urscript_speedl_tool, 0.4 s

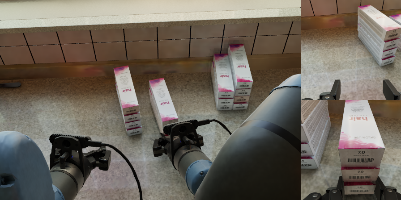R 26 875 604, -20 56 80, 97 0 24, 45. L -185 794 518, 12 56 82, 99 0 -14, 65. Camera 897, -3 76 65, 100 4 0

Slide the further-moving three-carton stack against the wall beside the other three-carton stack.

speedl(in_tool([0.002, 0.000, -0.001, 0.00, 0.00, -0.01]), a=5) # right
rq_move(145) # right
speedl(in_tool([0.000, 0.000, 0.000, 0.00, 0.00, 0.00]), a=5) # left
rq_move(64) # left
